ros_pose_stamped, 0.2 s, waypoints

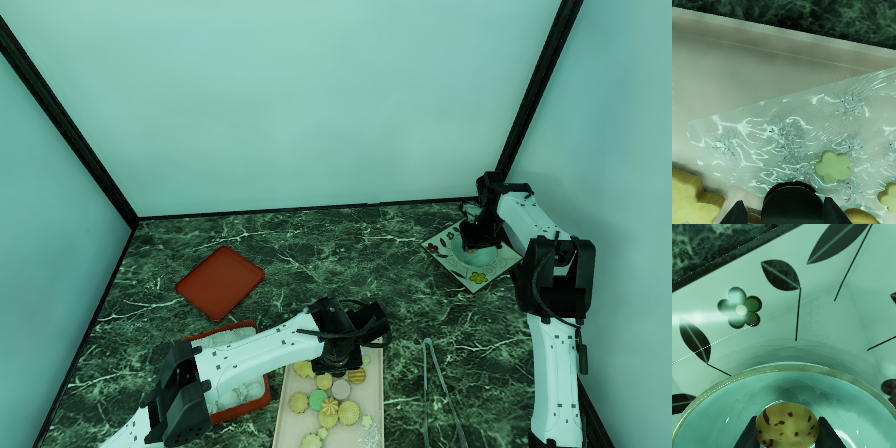R 532 -446 39, 20 2 -98, 9 -100 0, 33. L 242 -51 29, 18 4 -98, 9 -100 -3, 48. Camera -50 -66 813, 67 -1 -74, -5 -100 -3
right_pose: {position: {x: 0.5322, y: -0.4465, z: 0.0390}, orientation: {x: -0.994, y: -0.044, z: -0.099, w: 0.005}}
right_gripper: {position: 0.0333}
left_pose: {position: {x: 0.2424, y: -0.0515, z: 0.0294}, orientation: {x: -0.995, y: -0.042, z: -0.089, w: 0.018}}
left_gripper: {position: 0.0475}

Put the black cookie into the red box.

right_pose: {position: {x: 0.5308, y: -0.4464, z: 0.0287}, orientation: {x: -0.994, y: -0.046, z: -0.100, w: 0.004}}
right_gripper: {position: 0.0280}
left_pose: {position: {x: 0.2381, y: -0.0558, z: 0.0206}, orientation: {x: -0.996, y: -0.033, z: -0.079, w: 0.008}}
left_gripper: {position: 0.0477}
